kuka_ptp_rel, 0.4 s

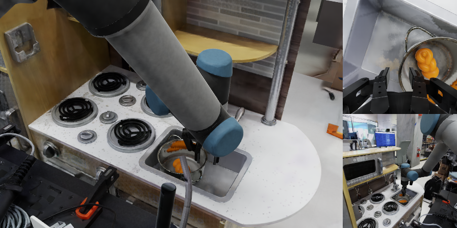R joints -207 -32 91 -149 -90 -231, 650 -183 0, 0 0 -100, -41 91 0, 34. Camera 21 -460 701, 66 40 -63, 52 -85 0

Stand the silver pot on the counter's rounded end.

PTP_REL {A1 0.06, A2 0.52, A3 -0.28, A4 -0.24, A5 0.00, A6 0.06}
